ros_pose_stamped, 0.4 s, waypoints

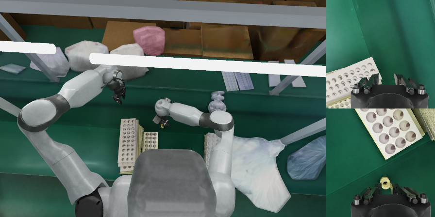R 489 -18 35, 0 0 -100, 50 86 0, 22. L 542 226 309, 0 0 -100, 94 -35 0, 37. Camera 28 -21 1280, 43 0 -90, 1 -100 1
right_pose: {position: {x: 0.4888, y: -0.0178, z: 0.0345}, orientation: {x: 0.261, y: 0.965, z: 0.000, w: 0.001}}
right_gripper: {position: 0.0218}
left_pose: {position: {x: 0.5419, y: 0.2264, z: 0.3087}, orientation: {x: -0.821, y: -0.572, z: 0.000, w: 0.001}}
left_gripper: {position: 0.0371}

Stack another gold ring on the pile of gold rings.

right_pose: {position: {x: 0.4877, y: -0.0184, z: 0.0249}, orientation: {x: 0.260, y: 0.966, z: -0.001, w: 0.002}}
right_gripper: {position: 0.0156}
left_pose: {position: {x: 0.5419, y: 0.2262, z: 0.3087}, orientation: {x: -0.821, y: -0.571, z: 0.001, w: 0.001}}
left_gripper: {position: 0.0372}
